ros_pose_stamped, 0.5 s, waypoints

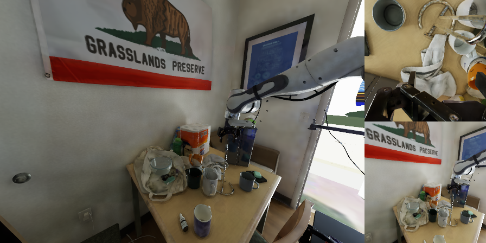R 629 -103 293, 6 2 -100, 52 85 5, 88. Camera 259 574 591, 77 -60 -22, -61 -79 2
pose: {position: {x: 0.6293, y: -0.1030, z: 0.2933}, orientation: {x: 0.272, y: 0.962, z: 0.020, w: 0.027}}
gripper: {position: 0.0876}

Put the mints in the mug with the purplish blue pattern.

pose: {position: {x: 0.7444, y: 0.0576, z: 0.2630}, orientation: {x: 0.142, y: 0.987, z: 0.001, w: 0.077}}
gripper: {position: 0.0872}
